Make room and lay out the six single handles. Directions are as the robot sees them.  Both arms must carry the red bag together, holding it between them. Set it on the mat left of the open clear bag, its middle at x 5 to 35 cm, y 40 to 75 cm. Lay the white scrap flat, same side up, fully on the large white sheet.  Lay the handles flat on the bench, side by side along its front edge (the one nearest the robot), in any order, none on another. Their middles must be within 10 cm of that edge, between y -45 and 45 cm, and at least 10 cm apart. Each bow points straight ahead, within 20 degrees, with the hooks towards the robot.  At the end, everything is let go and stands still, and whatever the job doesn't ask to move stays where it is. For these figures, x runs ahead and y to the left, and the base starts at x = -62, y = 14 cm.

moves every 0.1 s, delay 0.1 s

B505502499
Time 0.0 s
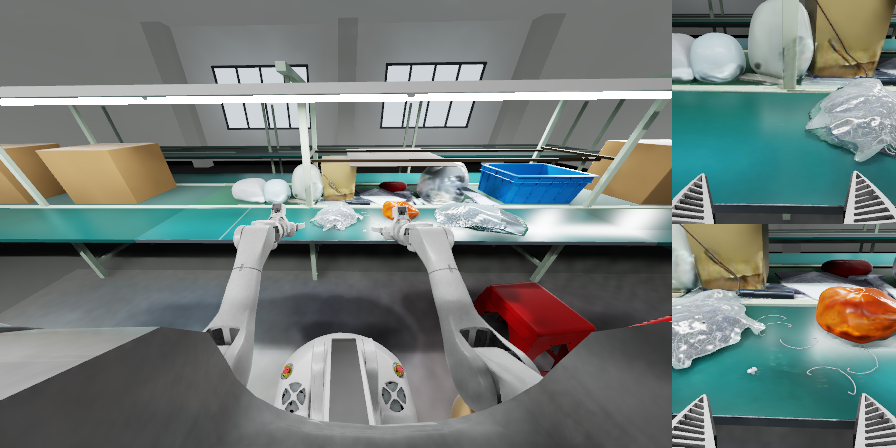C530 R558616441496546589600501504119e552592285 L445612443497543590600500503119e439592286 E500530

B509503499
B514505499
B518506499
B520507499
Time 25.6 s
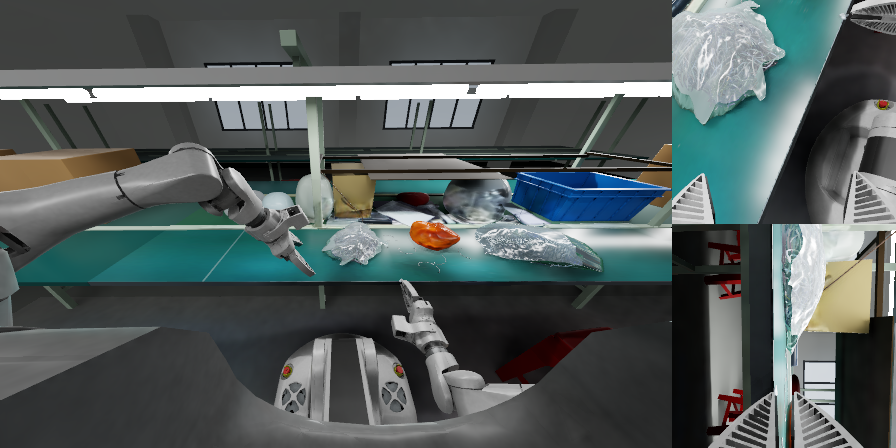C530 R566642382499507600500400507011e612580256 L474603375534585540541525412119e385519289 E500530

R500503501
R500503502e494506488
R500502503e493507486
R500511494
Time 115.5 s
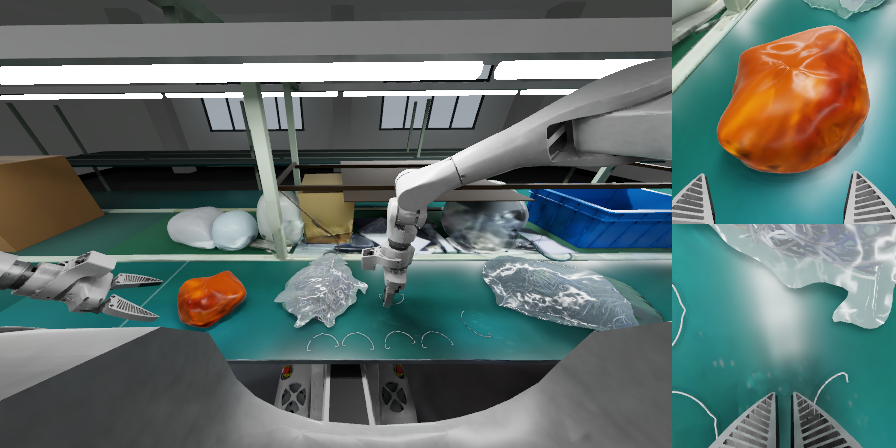C530 R541637355499600501522499598010e598510319 L361622348540582541551518416119e377529249 E500530

R513504506499507500500
R511503505499505499500
R510503503499504499500
R508502502499503500500
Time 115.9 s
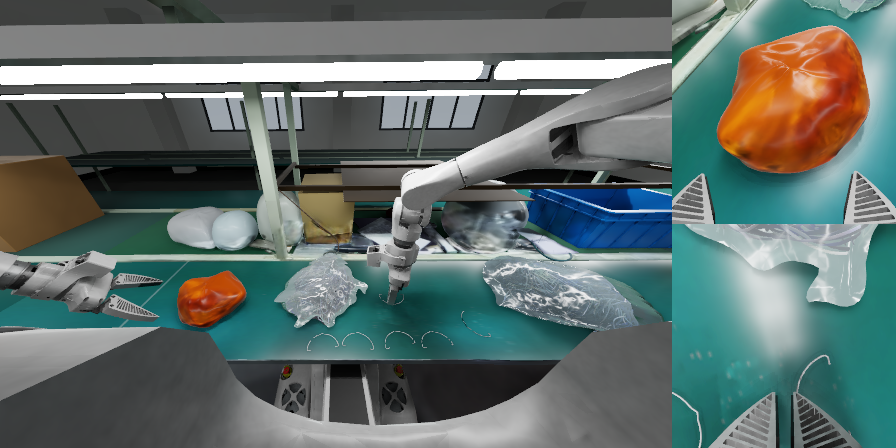C530 R546638358500600501529499596010e599511318 L361622348540582541551518416119e377529249 E500530

R507502501499503500500
R507502502500503500500
R506502503500503500500
R505502501
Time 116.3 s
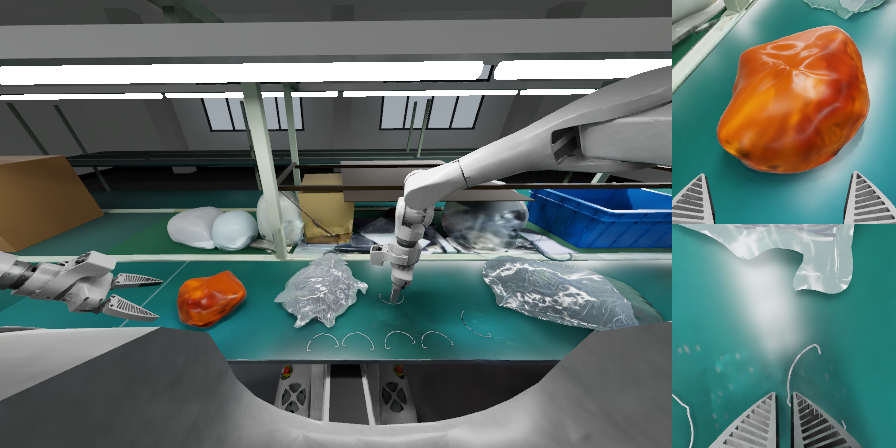C530 R548639359500600501532499595010e600511317 L361622348540582541551518416119e377529249 E500530

R503501500
R501501499
hold
hold
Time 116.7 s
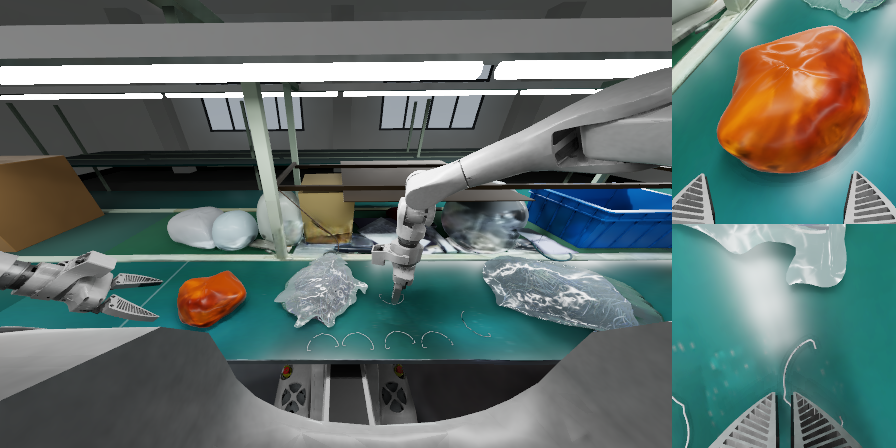C530 R549639359500600500533500594010e601512317 L361622348540582541551518416119e377529249 E500530

hold
R499504499500502500500
R499508500500503500500
R498508500
R497506501499502500500
R496505501
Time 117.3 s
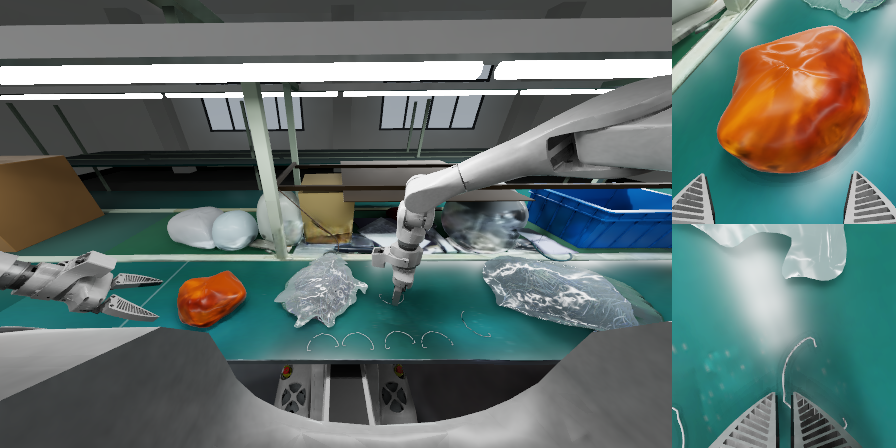C530 R549642359500600500536500593010e600514318 L361622348540582541551518416119e377529249 E500530

R497505500
R497504499
R497502500
R497501500
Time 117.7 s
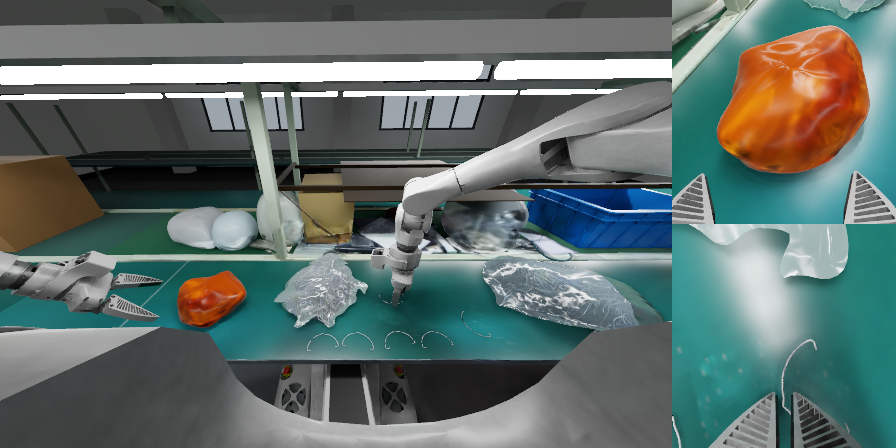C530 R550644359501600499537500593010e599515318 L361622348540582541551518416119e377529250 E500530

R497502500
R497502500
R497502500
R497501500
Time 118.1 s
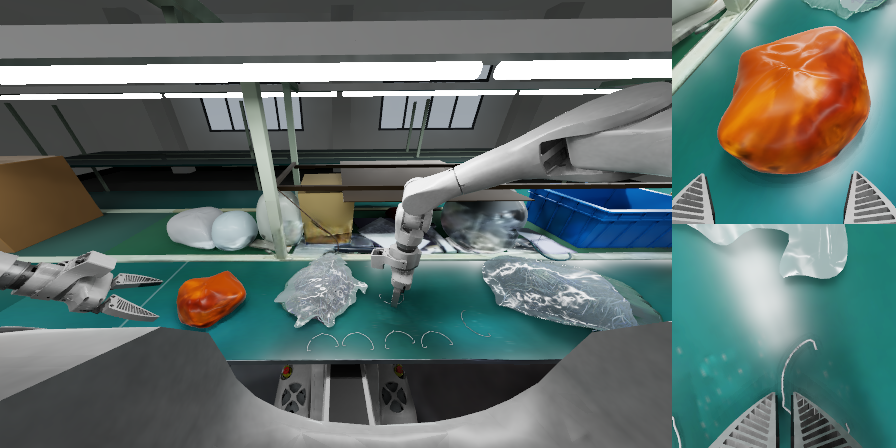C530 R549644359501600500537500593010e599515318 L361622348540582541550518415119e377529250 E500530

R497501500
R498501500 B501499506
R498501500
R498501500
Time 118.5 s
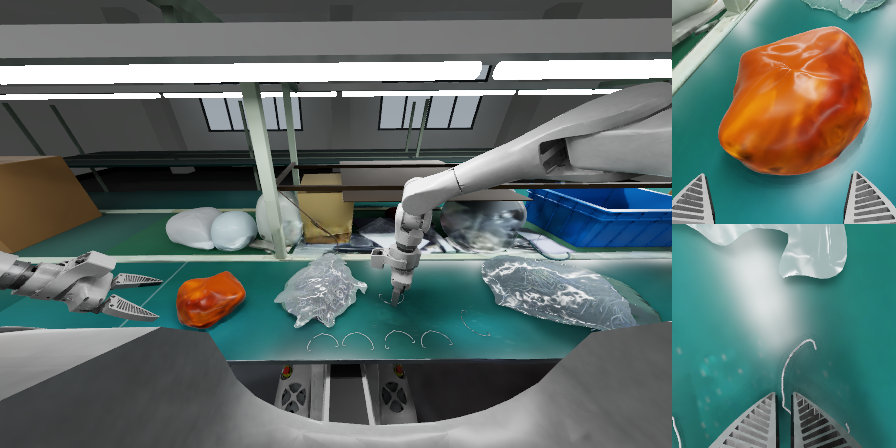C530 R549644359501600499537500593010e599515318 L361622348540582541551518416119e377529250 E500530

R497501500
R498501500 B501499506
R499501499 B501499509
R499501499 B501499506
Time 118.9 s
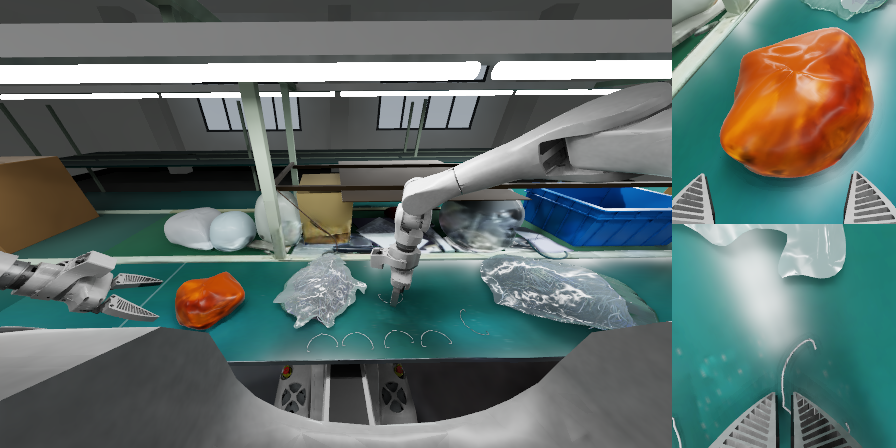C530 R549644360500600500537500593010e599515319 L361622347540582542551518416119e377529249 E500530

R498501499
R498501500
R498501500
R497501500
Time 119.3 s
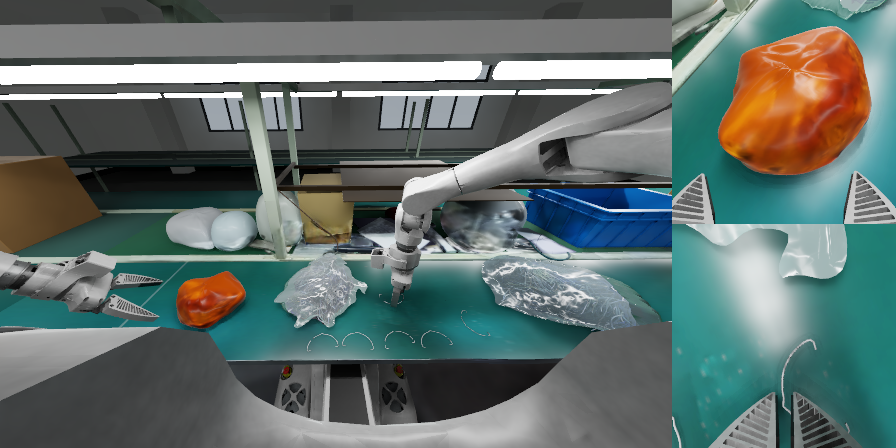C530 R549644359501600499537500593010e599515318 L361622348540582541551518416119e377529249 E500530

R497501500501500501490
R497501500501500501489
R498501502
R499499503
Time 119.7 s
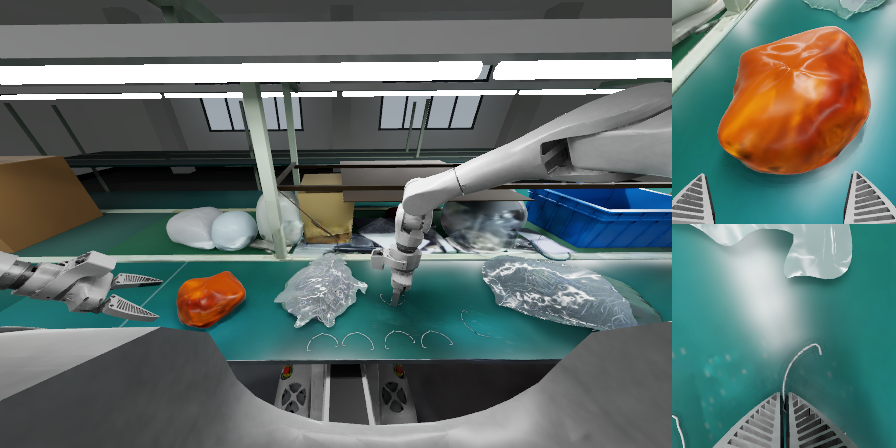C530 R549644358500600499537501593003e600515318 L361622348540582541551518416119e377529249 E500530

R499499502
R499488502
R498477502
R495457501500496500498
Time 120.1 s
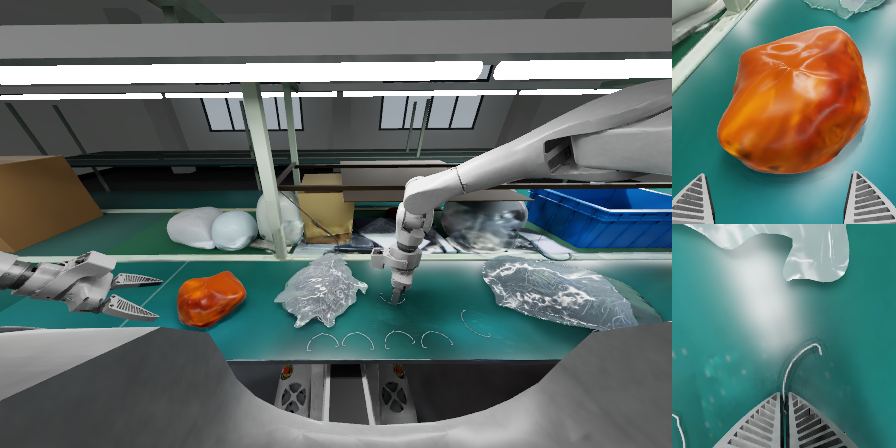C530 R549641359500600500537500593003e600512317 L361622348540582541551518416119e377529249 E500530

R491444500500492500498
R485446502501486500498
R481455500501482500498
R478470498501480500498
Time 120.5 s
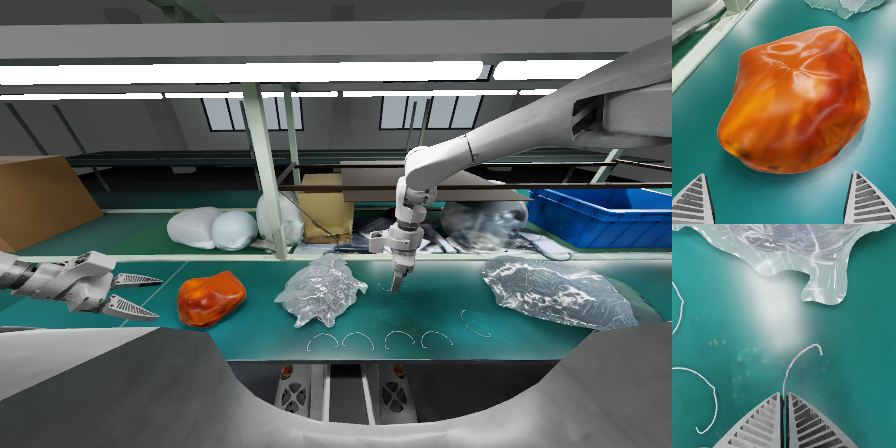C530 R544622357500600499520501598003e599501316 L361622348540582541551518416119e377529249 E500530

R477482497501480500498
R478492494501480500498
R478496494501479500498
R478498493500479500498
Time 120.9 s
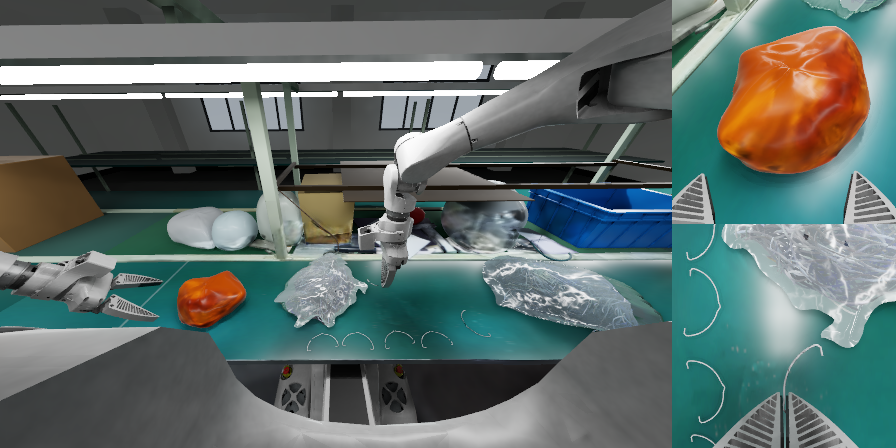C530 R536617355500600500492500600003e595495317 L361622348540582541551518416119e377529249 E500530

R477498494500479500498
R477498494500479500498e491499504
R478499493499479500498e492501505
R476500491499480501498
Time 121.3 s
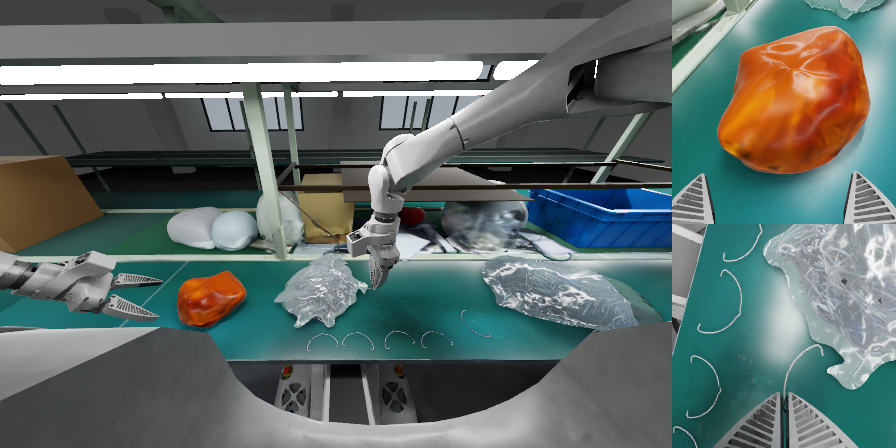C530 R528617354501600500463500593003e591493318 L361622348540582541551518416119e377529249 E500530

R476500492499480501498
R477500493500479500498
R477499493500479500498
R477499493500480500498
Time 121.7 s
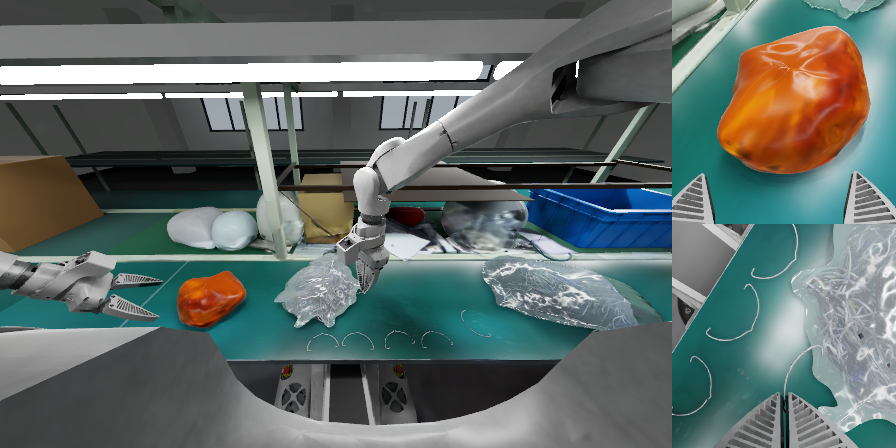C530 R519617351501600500438500578003e586493320 L361622348540582541551518416119e377529249 E500530

R476499494500479501498
R476499493499479501498
R476499492499480500498
R476499493500480500498
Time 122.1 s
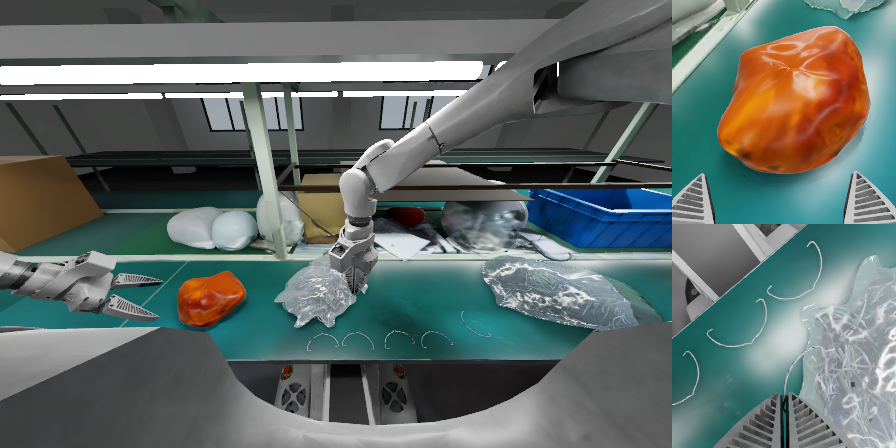C530 R511617349500600500418500558003e582493322 L361622348540582541551518416119e377529249 E500530

R476500493500479500498e488508506
R477500492499479501498e489510506
R477501491499479501498
R477500492500479500498
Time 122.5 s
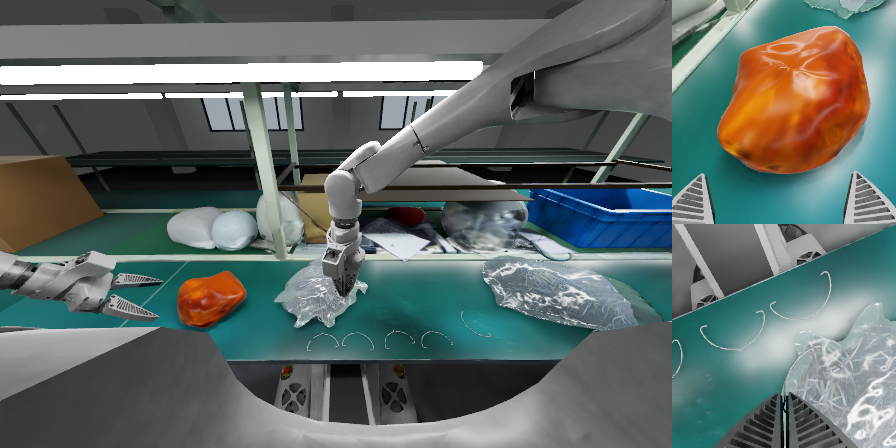C530 R502617347500600500405500532002e576495324 L361622348540582541551518416119e377529249 E500530

R476500492500479500498
R476500492499480500498
R477500492499480500498
R477500492499479500498
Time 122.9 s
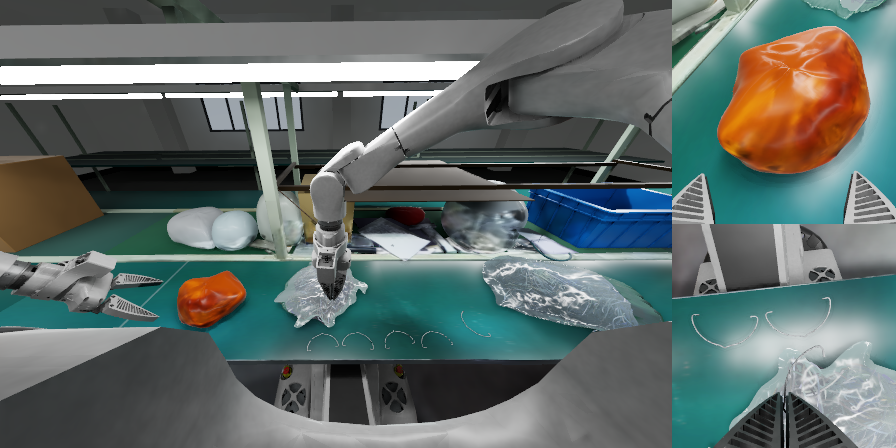C530 R494617344500600500400500503002e569497325 L361622348540582541551518416119e377529249 E500530

R477500492499479500498
R477500492500479501498
R477500491500479501498
R476499491499479500498
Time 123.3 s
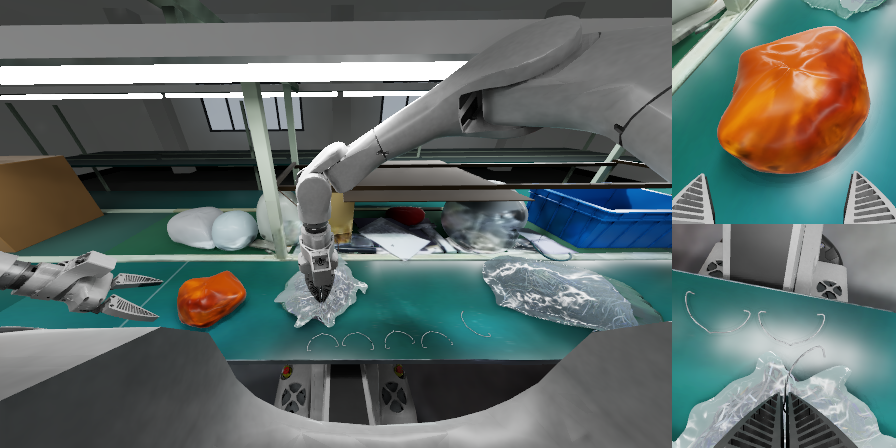C530 R486617342500600501403501474002e561501326 L361622348540582541551518416119e377529249 E500530

R476500491499479500498
R476500491499479500498
R476500491499480500498
R476500491499480501498
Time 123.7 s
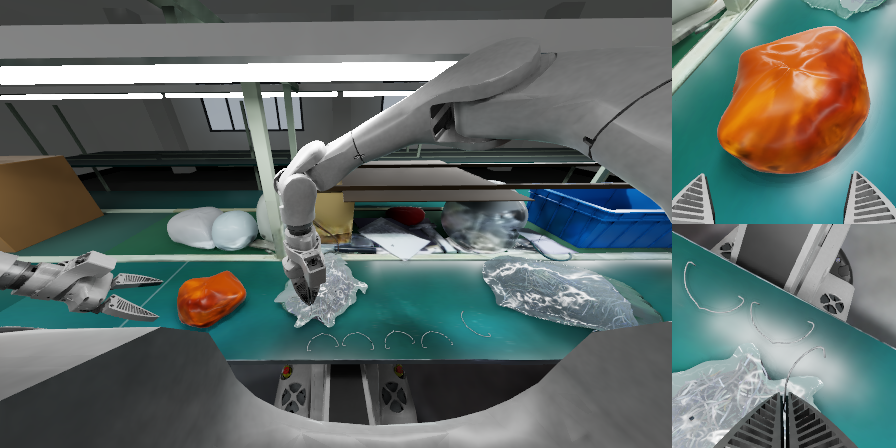C530 R477617340501600501415501448002e552505327 L361622348540582541551518416119e377529249 E500530

R476501490499479501498
R477501490499479500498
R477501489499479500498
R476504489499479500498
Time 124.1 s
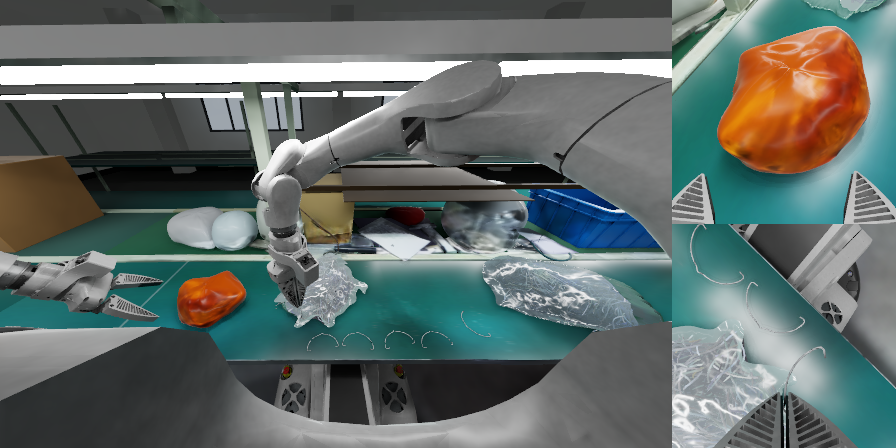C530 R469617338500600501434501425002e541512325 L361622348540582541551518416119e377529249 E500530

R476507489499479500498e469531490
R479520488499482500499e472538489
R483532487498485500499
R487527487497490500499
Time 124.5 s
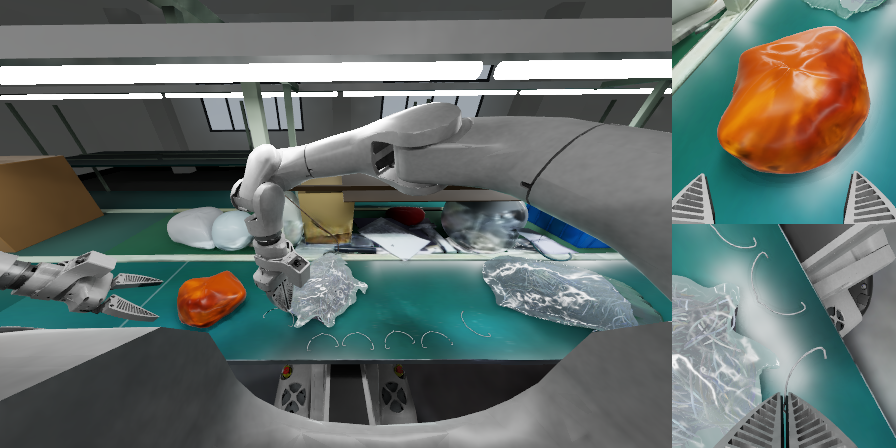C530 R461623338501600503455503411002e531523321 L361622348540582541551518416119e377529249 E500530

R493526488497495500499
R496525493
R497523494e498506498
R496518495e498501499
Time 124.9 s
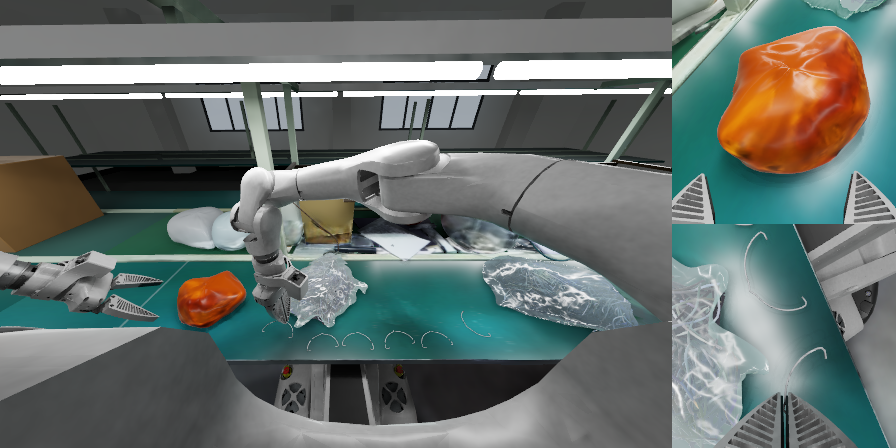C530 R460634334501600499459500409002e527531318 L361622348540582541551518416119e377529249 E500530

R495512501
R496510500
R497509499
R497508499
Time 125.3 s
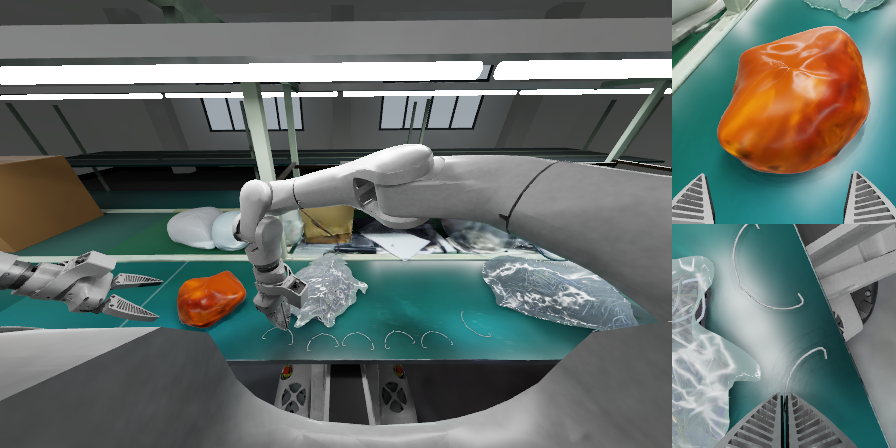C530 R460638334501600500459501409002e526532317 L361622348540582541551518416119e377529249 E500530

R497508499
R498508499e500497501
R498507499e500496501
R496503502
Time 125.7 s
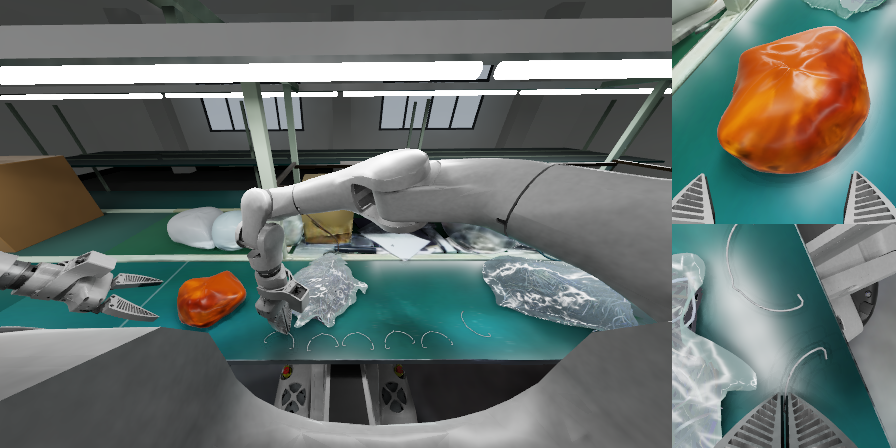C530 R460642334501600500459500409002e526533317 L361622348540582541551518416119e377529249 E500530

R496501502
R498500502
R498500501
R498500501
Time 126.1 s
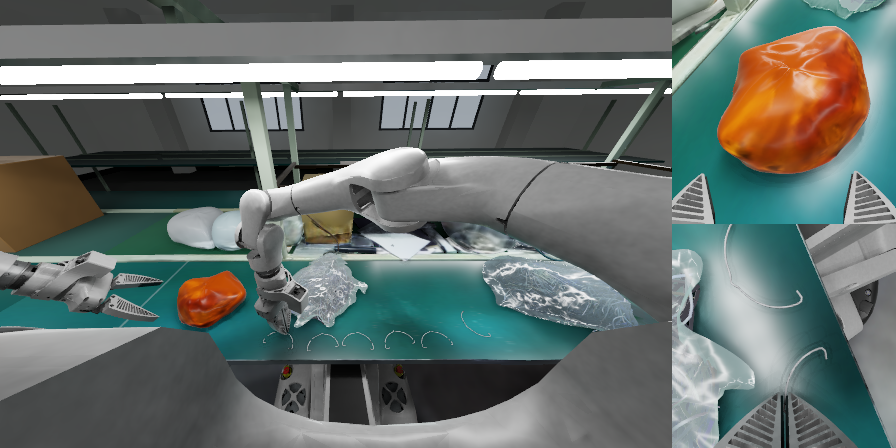C530 R459642334501600500459500409002e525533317 L361622348540582541551518416119e377529249 E500530

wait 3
R499500501500500501514
R499500501500499500510
R500500501500499500508
hold
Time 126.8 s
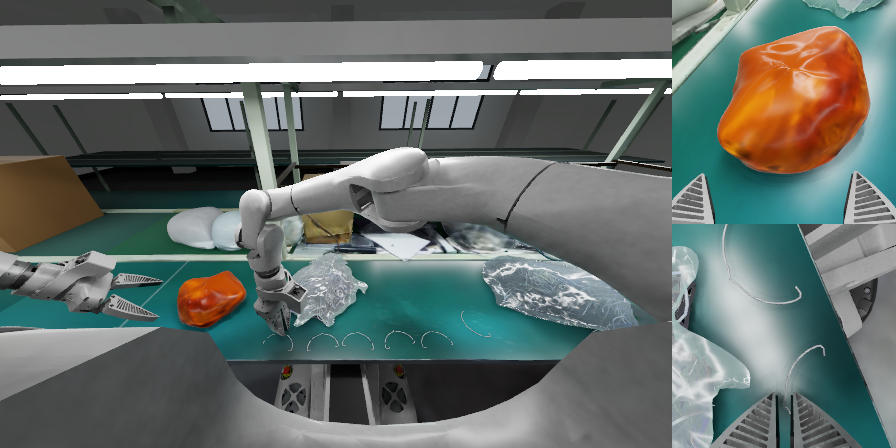C530 R459642334500600500460500408010e525533317 L361622348540582541551518416119e377529249 E500530

hold
hold
R500489500
R500478500
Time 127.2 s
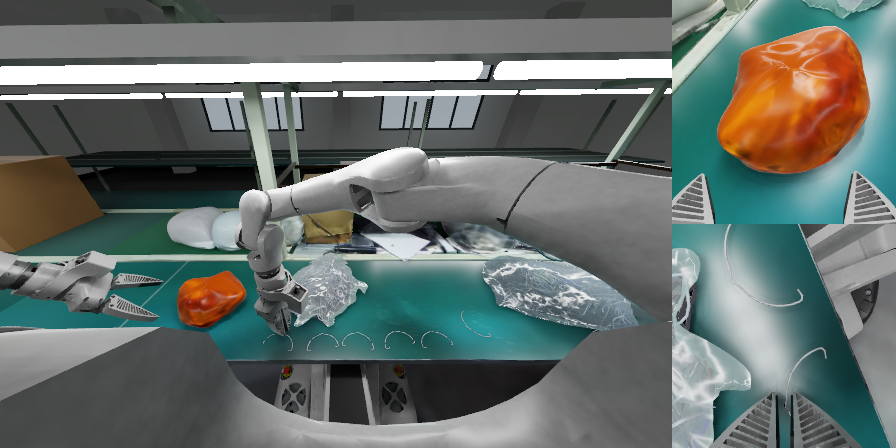C530 R459641334500600500460500408010e526531317 L361622348540582541551518416119e377529249 E500530

R499469501500501501500
R499467501499501502500
R504473506497505506500
R511480510495510510500
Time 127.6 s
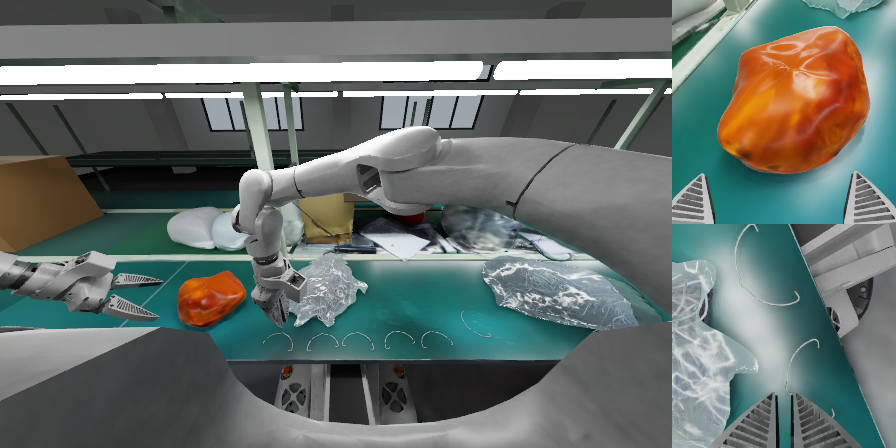C530 R459630335497600499457497410010e532525321 L361622348540582541551518416119e377529249 E500530

R524489511497511507500e551481521
R533495506499510501500e544480514
R537497504500509499500
R523497502500506500500
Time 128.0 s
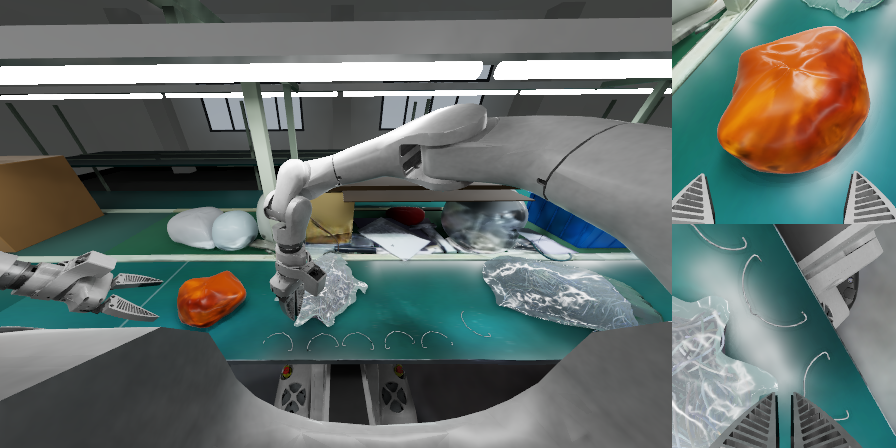C530 R471628337492600497445493417010e548519327 L361622348540582541551518416119e377529249 E500530

R525498502499506499500
R531499500499507498500
R537499501500508498500
R523498500500506499500
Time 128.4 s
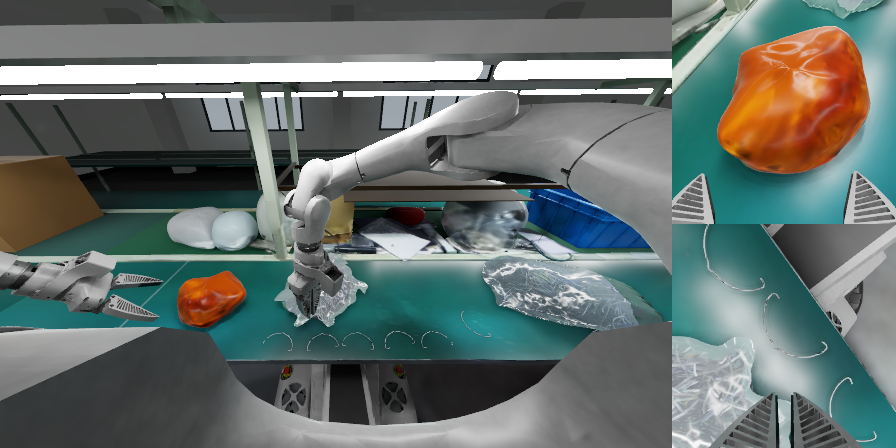C530 R483628338494600498438495422010e559516328 L361622348540582541551518416119e377529249 E500530

R524498500500506499500
R530499499500507498500
R536499500500508498500
R523498500500505499500
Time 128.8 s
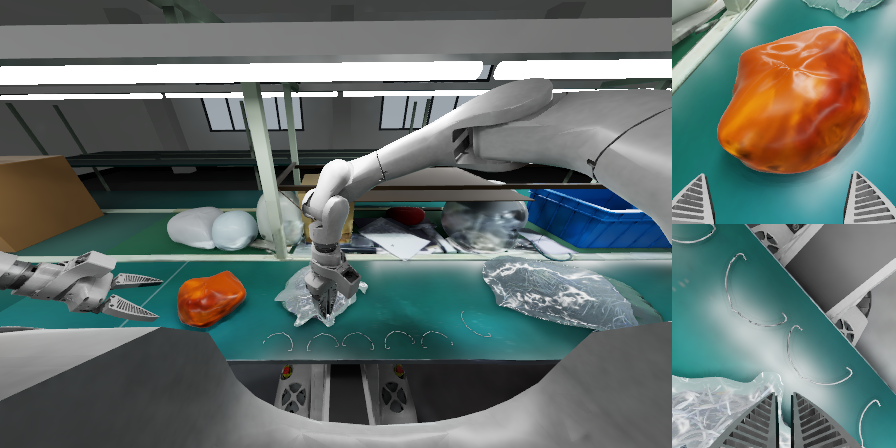C530 R494628338497600499431497428010e568512328 L361622348540582541551518416119e377529249 E500530

R524499500500506499500
R530500499500507499500
R536500500500508499500
R523499500500506500500
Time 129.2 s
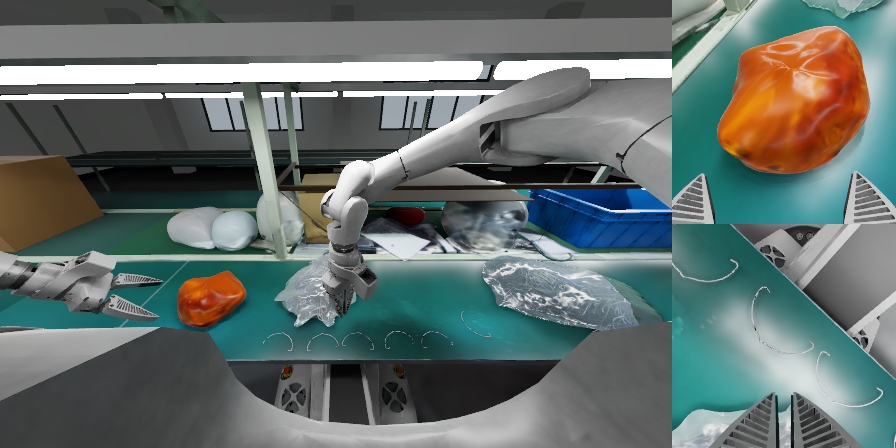C530 R507628339499600500425499434010e578510326 L361622348540582541551518416119e377529249 E500530

R523500500500507500500
R530501500499508500500
R536502500499509500500e534504488
R523500501500506500500e523504491
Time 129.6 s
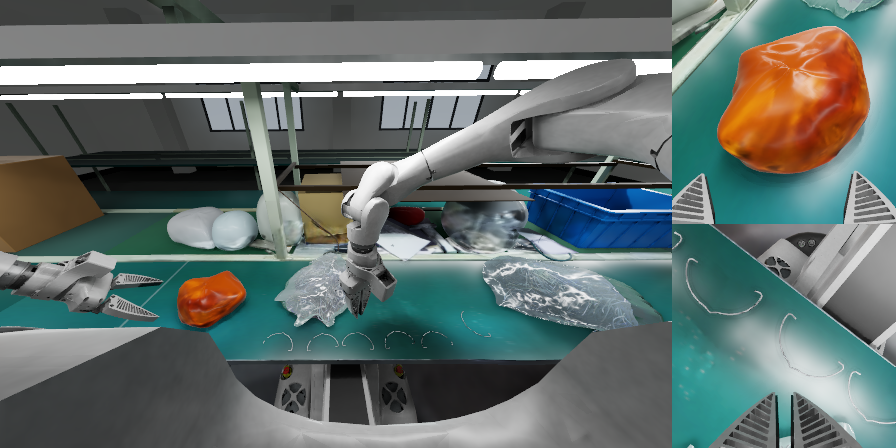C530 R518628339500600500418500442010e588509323 L361622348540582541551518416119e377529249 E500530

R523503500500507500500
R530505500500508500500
R536504502500510500500
R522501502500507501500
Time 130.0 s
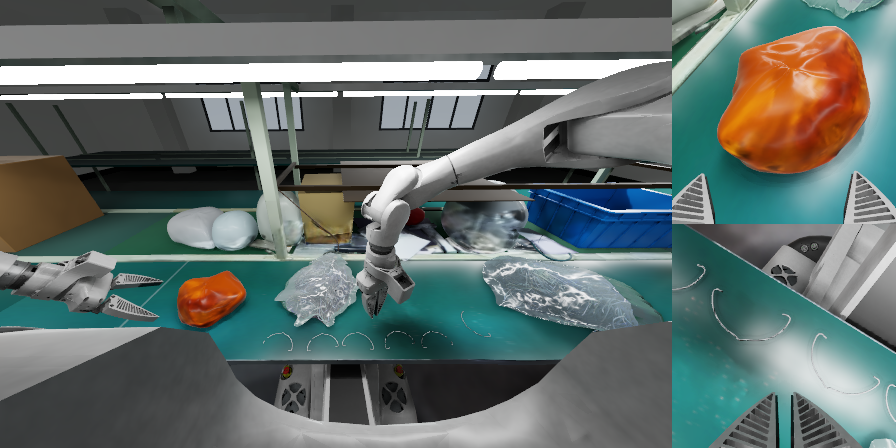C530 R530630339501600500413501451010e599511318 L361622348540582541551518416119e377529249 E500530

R522501502500506501500
R530503502500508501500
R535504502500510501500
R521502502500507501500
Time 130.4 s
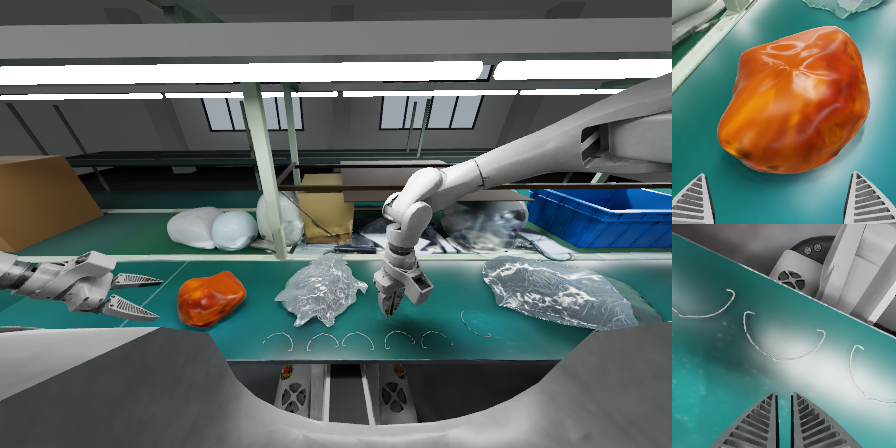C530 R542632341501600500408501461010e608512312 L361622348540582541551518416119e377529249 E500530

R521502502500507501500
R529503502500508501500
R535504502500510501500
R521501501499506501500e515509484
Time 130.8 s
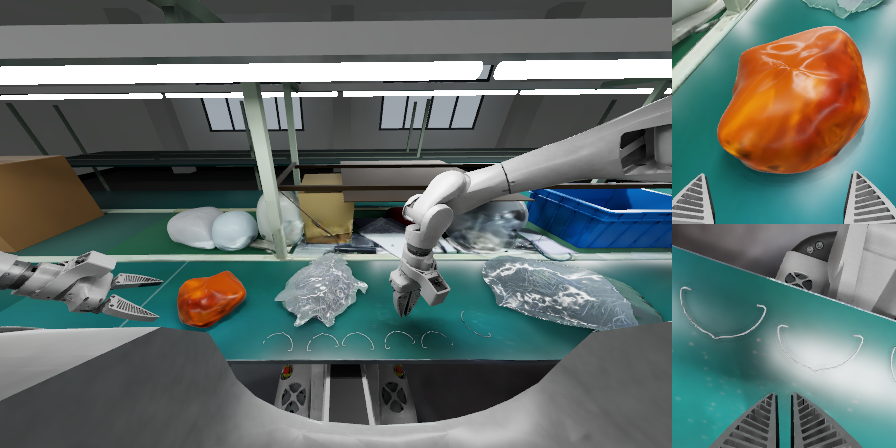C530 R554633342501600501404501472010e615513305 L361622348540582541551518416119e377529249 E500530

R521502501499506501500e514510484
R529505500499508501500
R536506500499509500500
R523502501500506501500
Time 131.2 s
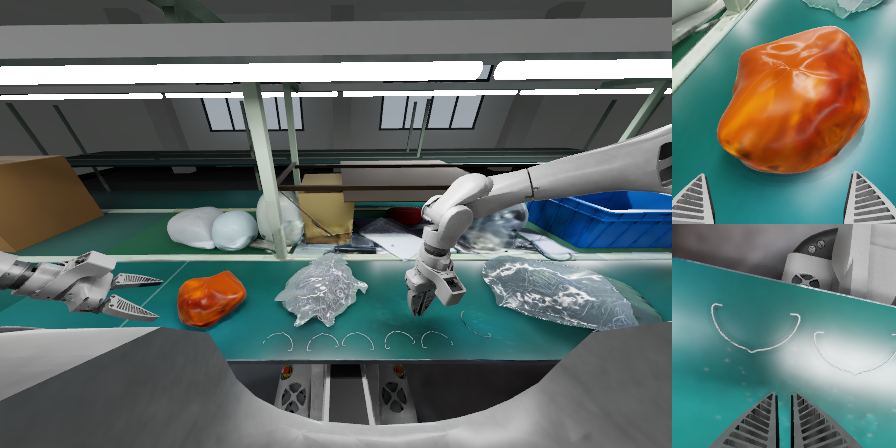C530 R565635343501600500402501482010e621517298 L361622348540582541551518416119e377529249 E500530

R523502501500506501500
R529503501500508501500
R535504502500510501500
R522502501500507501500
